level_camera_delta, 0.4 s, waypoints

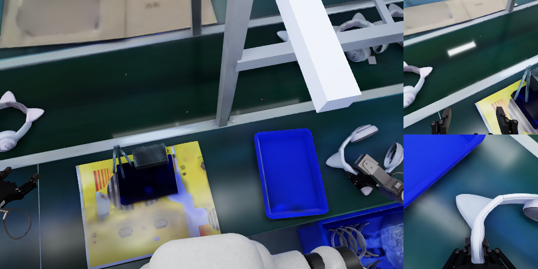R 528 1040 228, -28 82 50, 67 -21 71, 15. L -482 791 164, 18 57 80, 97 1 -23, 70. Camera 1072, 0 94 33, 100 0 0

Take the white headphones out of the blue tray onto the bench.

R500500500500500500521
